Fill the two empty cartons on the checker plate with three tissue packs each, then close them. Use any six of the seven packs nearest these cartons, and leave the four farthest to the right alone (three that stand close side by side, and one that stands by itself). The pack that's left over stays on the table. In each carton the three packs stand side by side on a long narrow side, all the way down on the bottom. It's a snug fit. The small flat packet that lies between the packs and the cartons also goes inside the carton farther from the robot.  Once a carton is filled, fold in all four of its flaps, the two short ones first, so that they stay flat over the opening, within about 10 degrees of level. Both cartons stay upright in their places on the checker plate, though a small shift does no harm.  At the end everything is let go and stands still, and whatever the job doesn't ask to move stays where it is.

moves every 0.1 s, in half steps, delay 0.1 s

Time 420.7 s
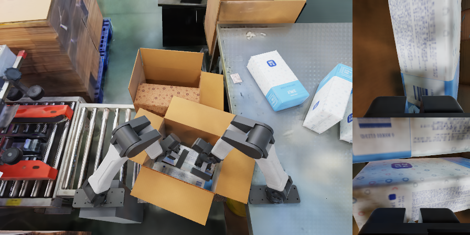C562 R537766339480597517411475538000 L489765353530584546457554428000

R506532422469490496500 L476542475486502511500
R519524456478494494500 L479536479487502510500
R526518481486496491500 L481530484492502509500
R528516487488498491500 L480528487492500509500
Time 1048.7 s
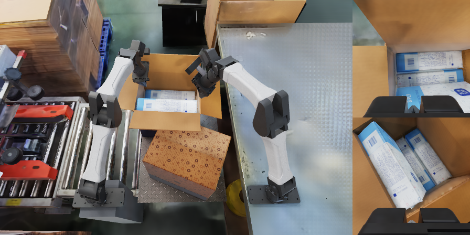C562 R530708386460589520560509580000 L463719411514593535599489492000

R482560513496564481500 L493534500502494509500
R479560516498564484500 L503492523514498505500
R478560514501564484500 L507480530516500501500
R476560515503564488500 L508480524513500500500
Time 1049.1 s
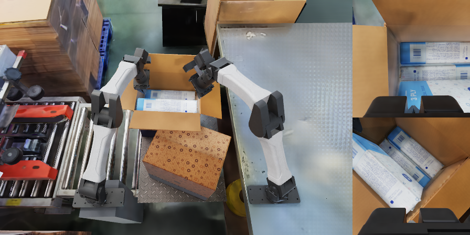C562 R528709387472592528579506561000 L461727408507596529600494496000

R476558518506564488500 L509480521513500500500
R474556522508564491500 L507480520511500502500
R472554526512564493500 L505482516510500500500
R471552525514564495500 L503484510507500500500
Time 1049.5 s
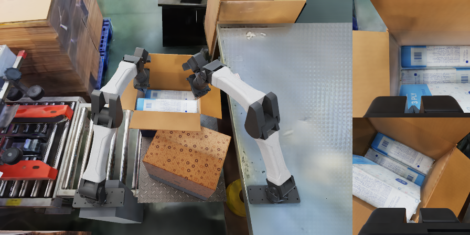C562 R525711387484592536593502538000 L461727410507595532600494496000

R469552526515564496500 L505484506
R468550527517562500500 L504484502
R469550526518562501500 L503486500
R479562521514548499500 L503486498
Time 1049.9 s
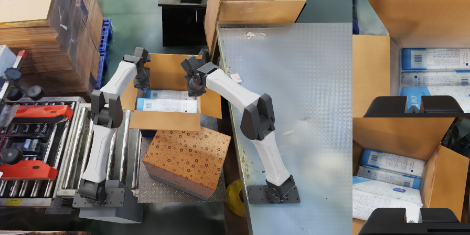C562 R521712389494589544599500512000 L461727411506594533600495496000

R483570520512532499500 L503488498
R488576517508520497500 L503488498
R494580512504514495500 L502494496
R496584505500510493500 L502504496
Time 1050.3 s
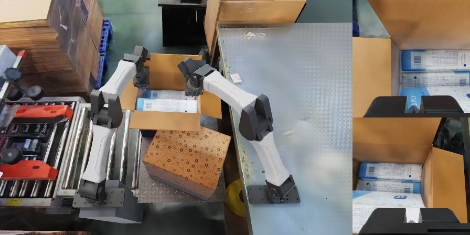C562 R519712392499587550600502499000 L461724411507593535600494496000

R497586502500508493500 L501510494
R496590501497508492500 L501512494
R497590500497506492500 L498512494
R496580501497506492500 L498512494
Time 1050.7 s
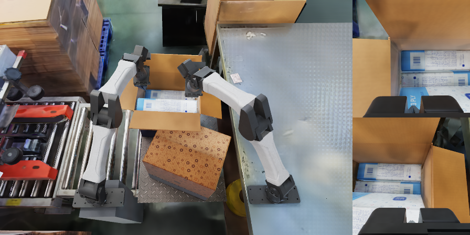C562 R519715392499586550600502498000 L461723411507593536600494496000

R497574500498506494500 L499512496
R497570500498506494500 L499508498
R499570498497506492500 L499506498
R499566498497506492500 L499506498
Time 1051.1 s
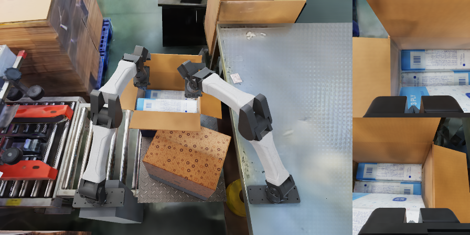C562 R519717392499586551600502498000 L461724411507593535600494496000

R498566497497506492500 L499506498
R499560496497506492500 L500506497
R498542494498504494500 L499506498
R498518497 L499506498
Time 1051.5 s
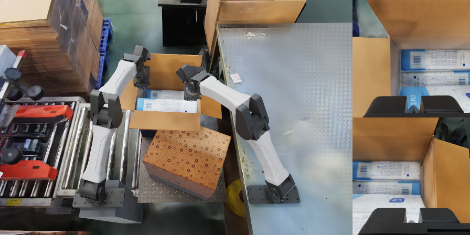C562 R519725392504587548600498495000 L461724411507593535600494496000

R495496504 L499506498
R496490505 L499506498
R500490503 L499506498
R501492502 L499506498
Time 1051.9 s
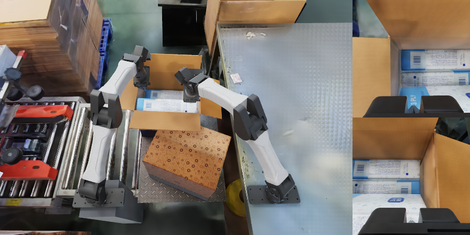C562 R518726392504587549600498494000 L461724411507593535600494496000

R501492502 L499506498
R500492500 L499506498
R500492500 L499506498
R500494500 L499506498
R500494500 L499506498
R500494500 L499506498
R500490500 L500504500506500501500
R500486500 L500504503513500500500
R502496499 L502516506514500499500
R502506499 L507498525520500497500
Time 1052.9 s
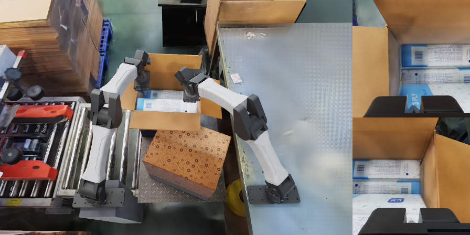C562 R518726392504587550600498494000 L460732407506595530600495496000

R511530484492498496500 L514472545531500494500
R518552471484498492500 L515466546531500494500
R530570457476498488500 L512468529525500496500
R542592443467498483500 L511464522520500497500
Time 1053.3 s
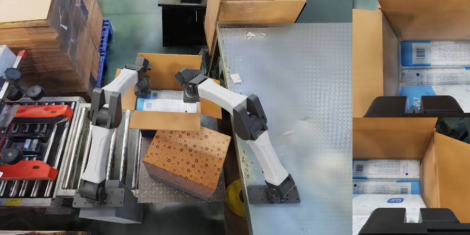C562 R518727392505587550600498494000 L460739407506595532600495496000

R546598438464496479500 L511454522520500497500
R544592452468498481500 L510452510516500498500
R543588467471498482500 L508456497512500499500
R542586476471498482500 L507458492509500498500
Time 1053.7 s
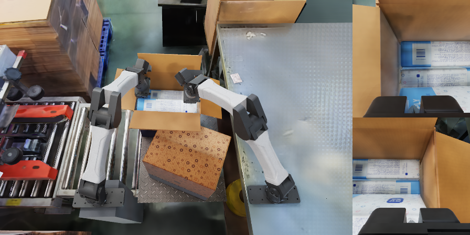C562 R519728392505587550600498494000 L460740407506594535600495496000

R541584484472498483500 L504460489
R541582491475498484500 L505462486503500500500
R543582500478500487500 L505464484
R544582505479500489500 L506464481
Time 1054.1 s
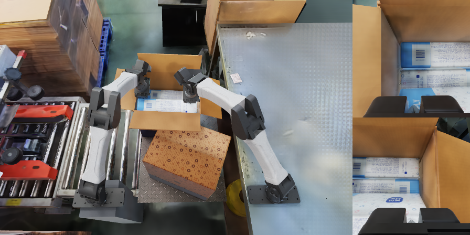C562 R519728392506588547600496495000 L460740407507593536600494496000

R543582510480500487500 L506466478
R542582516482502489500 L505468476
R540582520484502489500 L505468474
R536580518488504491500 L505466471494502502500
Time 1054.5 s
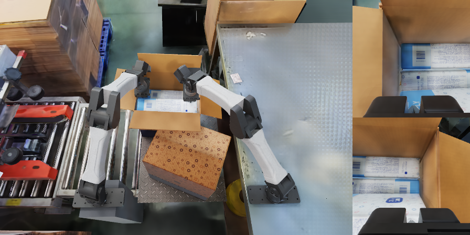C562 R519728394506589545600495496000 L460740407507592538600495496000

R530578513491504492500 L504464469491502502500
R526570511494504492500 L500478440478502504500
R522560513496504495500 L495492414468504507500
R521560514496502495500 L494494412466504508500
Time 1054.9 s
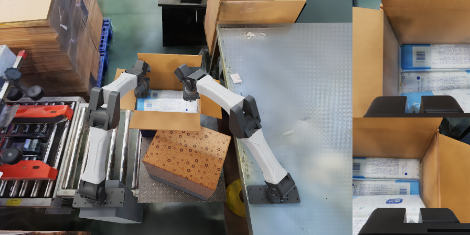C562 R519728394506589545600496496000 L460740407506592538600495496000

R513540518502502499500 L490506394459504509500
R504522522507502502500 L487520377450504510500
R508516507503502500500 L487520377451504512500
R511508492500500497500 L487518380453504511500
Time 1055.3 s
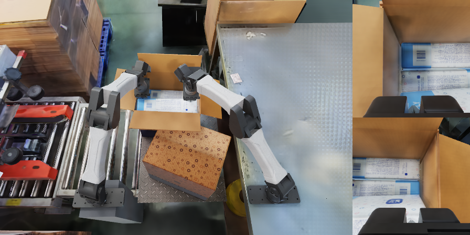C562 R519728395505589545600496496000 L460740407506592538600495496000

R502494516500500500500 L489512393457504510500
R491478542500498503500 L492506403463504508500
R492482539 L490506404463504508500
R503510540497498512500 L489514393457504510500
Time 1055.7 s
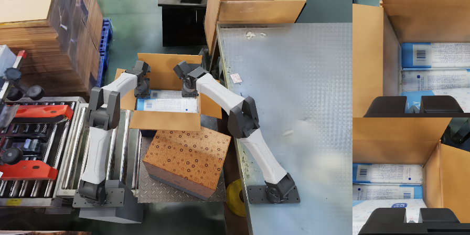C562 R515723400501586550600501496000 L460740406506592538600495496000

R522548529486496515500 L487520380453504511500
R519572518484496509500 L487520380453504511500
R508574517491498504500 L488518381453504511500
R496572498490496500500 L488518381453504511500
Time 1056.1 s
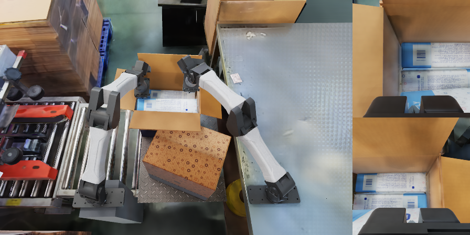C562 R517724406497587550600507493000 L460740406506592538600495496000

R489570486489494498500 L488520381453504511500
R486548478489494498500 L488518381453504511500
R482530473490492500500 L488518381453504511500
R480526470490494500500 L488518381453504511500
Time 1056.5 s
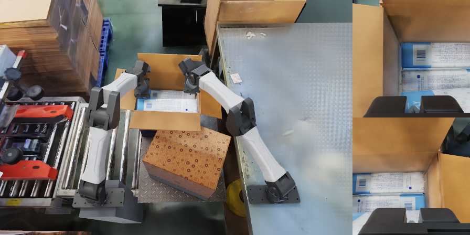C562 R518729406499588548600506492000 L460740406506592538600495496000

R481526469490494500500 L488518381453504511500
R480522467488494501500 L488518381453504511500
R481522464488494501500 L488518381453504511500
R484518459487494502500 L488518381453504511500
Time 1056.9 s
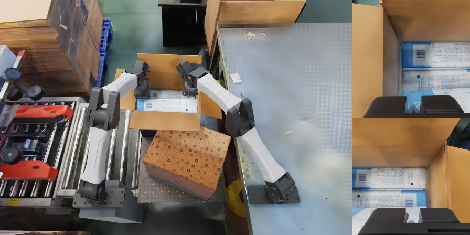C562 R516731403499589546600504494000 L460740406506593537600495496000

R490522447483494500500 L488518381453504511500
R493512458486494501500 L486518382453504511500
R497512460484494499500 L487518384453504511500
R499512473488496501500 L489506406463502508500
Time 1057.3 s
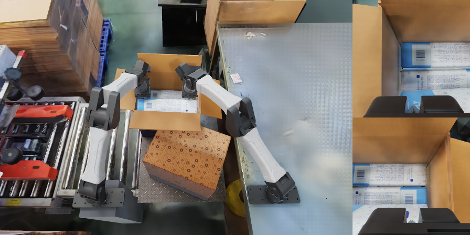C562 R516733401499589545600503495000 L460740406506593537600495496000

R500510480490498500500 L490496424472502506500
R502510486493498500500 L494490439476502505500
R503508490493498500500 L496484448481502504500
R502508493494498502500 L497480457485502504500
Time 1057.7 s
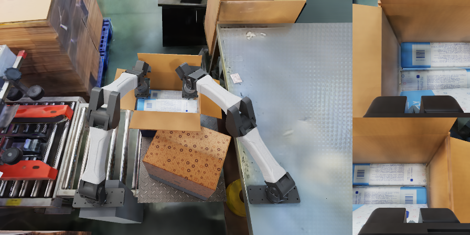C562 R516733401499589545600503495000 L460740406506592538600495496000

R502506496 L498474464488502504500
R502504499497500502500 L499472468491502502500
R498504501 L499468473494502502500
R497502502 L500466477
R496502505498500504500 L500464480496500501500
R500508503 L501460484498500501500
R505522496494500499500 L502460486
R504522495494498499500 L502460486
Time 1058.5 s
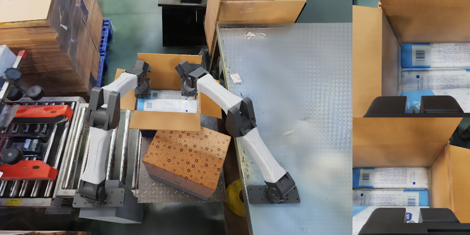C562 R515730403497588547600506495000 L460739406506592538600495496000

R505524494492498499500 L502460486
R505524494492500499500 L502460486
R505524494492498499500 L504460485
R506526491492498499500 L504460485
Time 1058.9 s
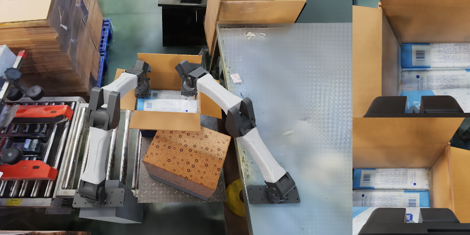C562 R514729403497588548600506495000 L460739406506592538600495496000

R508524487490498497500 L504462485
R507520490493498498500 L502466486
R507516492493500498500 L503478488
R505508496 L502494493
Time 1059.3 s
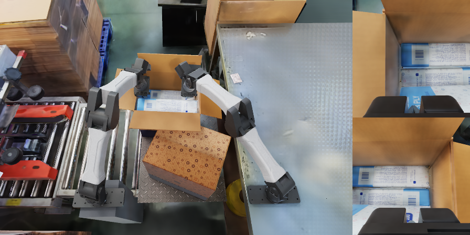C562 R514732402497589545600506495000 L461734405506593537600495496000

R504504499 L502504499
R504496502 L500506500
R499488506 L501506502
R498488507 L500506503
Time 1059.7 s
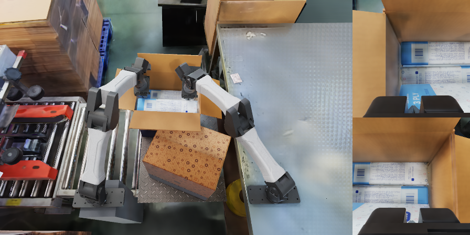C562 R515734401498590543600504495000 L461734404506593537600495496000

R496488505 L500506503
R496488505 L500506503
R497494502 L500506503
R498496501 L500506503
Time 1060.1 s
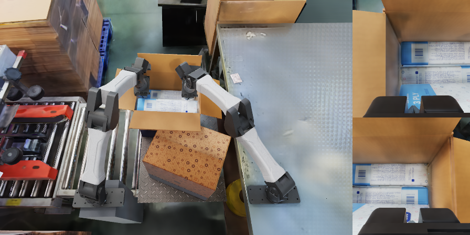C562 R515733402498590544600505495000 L461734404506593537600495496000

R498496501 L500506503
R498496501 L500506503
R503474510509502498500 L500506507494500499500
R506452518513502498500 L498504511487502500500
R506430505520504493500 L497510512488500501500
R506410491526504488500 L495526506488500501500
R504418462522502493500 L491540492487500502500
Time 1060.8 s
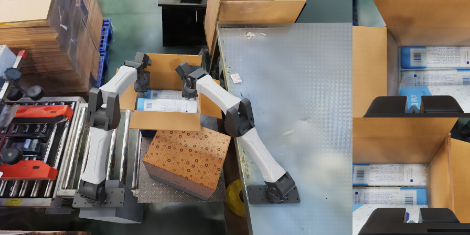C562 R518732400503590544600500494000 L462729407506593536600495496000

R489428446521500501500 L492542496490500500500
R478446461518498507500 L492536503
R477474463508498504500 L497528512
R480498467504498502500 L499526518
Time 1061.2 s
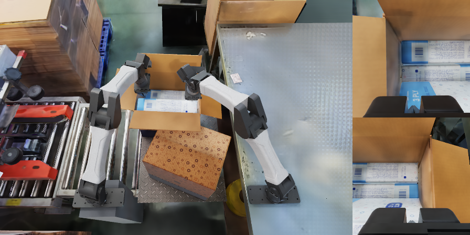C562 R520725394504587549600499494000 L461731405505595531600496496000

R498526464495500496500 L499524518
R511542462488500494500 L498526517
R515552456483498490500 L497528512500500497500
R527572442475498487500 L498528514503500498500
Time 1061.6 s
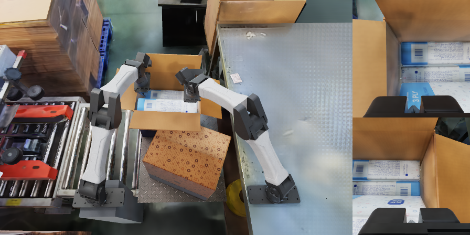C562 R519727393504587550600498495000 L461730406505595532600496496000

R540592427466498481500 L498526514
R547604419460498477500 L499526516
R546596435466500478500 L499528508
R545594451469500479500 L498530501500500497500
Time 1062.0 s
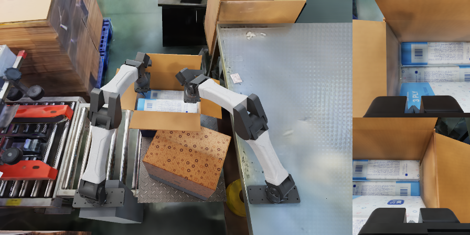C562 R519728393504587550600498495000 L461730406505595532600496496000

R544592459469500479500 L498532497
R544590469470500480500 L498526501502502496500
R543590475473500481500 L502516509505502496500
R544590482474500482500 L502512509506502495500
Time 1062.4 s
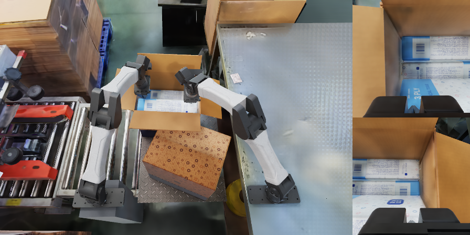C562 R519728393505588548600498495000 L460733404504596528600497496000

R543590487477500483500 L502514506506502495500
R543590490477500483500 L502514503505502496500
R543590497480502483500 L501516502
R541590504482502483500 L502516499
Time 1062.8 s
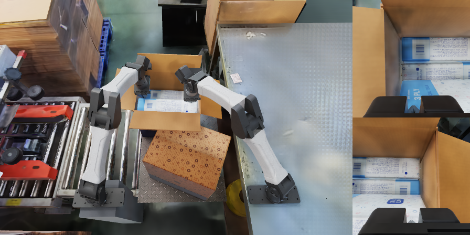C562 R519728393505589545600497496000 L461733404504595530600497496000

R537588502486504485500 L500514497
R530584500490504487500 L500512493498502497500
R525572503496504491500 L498512484493502498500
R520560507497504492500 L497514477489502498500
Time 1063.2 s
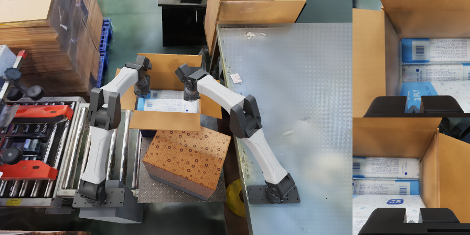C562 R519728394505590544600496496000 L461733404504595531600497496000

R517552510500504493500 L497514472487502500500
R514550509501504494500 L495514471487502500500
R514544512502504496500 L497516472487502500500
R512538513502504496500 L498518474489502498500
R511534514505502496500 L498518474489502498500
R509528516505502496500 L498520474489502498500
R508524517506502498500 L497522472487502500500
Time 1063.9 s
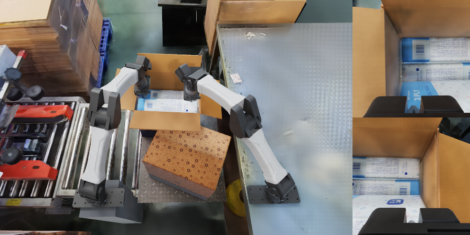C562 R519728394505590544600497496000 L460733404504595530600497496000

R506520518506504498500 L497522472487502500500
R506520518506504498500 L497522472487502500500
R506520518506504498500 L497522472489502498500
R506520518506502498500 L498522474489502498500
R506520518506502498500 L498522474489502498500
R506520518506502498500 L497520477489502498500
R506520518506504498500 L499520478489502498500
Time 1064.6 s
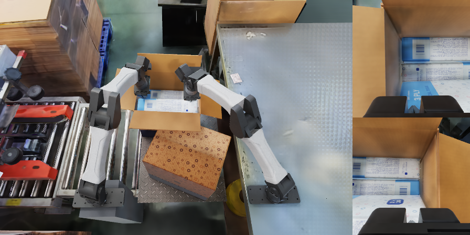C562 R519728394505590544600497496000 L460733404504595530600497496000

R506520518506504498500 L497520480489502498500
R506520518506504498500 L498518481490502500500
R506520518506502498500 L500518480490502500500
R506520518506502498500 L498518481490502500500
R506520518506502498500 L498518481492502499500
R506520518506504498500 L498518481492502499500
R506520518506504498500 L498518481492502499500
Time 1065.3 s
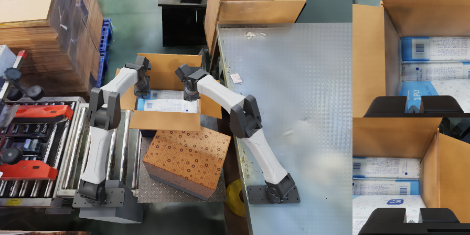C562 R519728394505590544600497496000 L460734403505595530600496496000

R509520518506504498500 L500518483491502502500
R506520518506502498500 L500518483491502502500
R507520520506502498500 L498516484491502502500
R509520518506504498500 L498516484491502502500
R508520517506504498500 L500516483491502502500
R508520517506504498500 L498516484491502502500
R509520518506502498500 L498516484491502502500
R508520517506502498500 L500516483491502502500
R508520517506502498500 L500516483491502502500
R496494511512504503500 L496510501490502503500
R484468505520504507500 L493504518487500502500
